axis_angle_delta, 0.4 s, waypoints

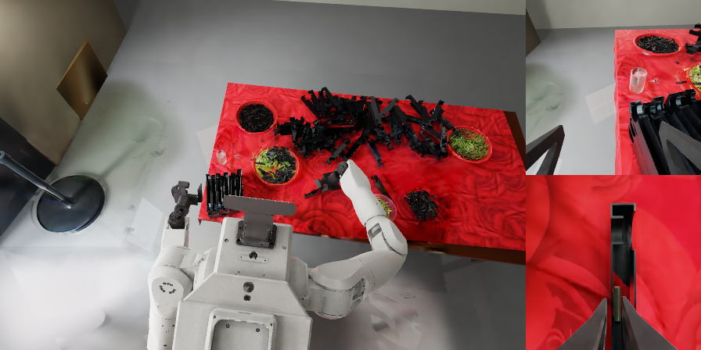R 571 -295 36, -19 36 -91, 88 48 1, 14. L 440 346 207, 94 1 -34, 0 -100 -1, 89. Camera -115 -24 1482, 45 3 -89, 11 -99 2

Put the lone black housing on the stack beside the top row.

right position: -0.1 0.3 -0.2; rotation: 0.05 0.52 0.85 0.7; gripper: 1.6
left position: 0.0 0.3 -0.1; rotation: 0.18 0.91 -0.38 0.3
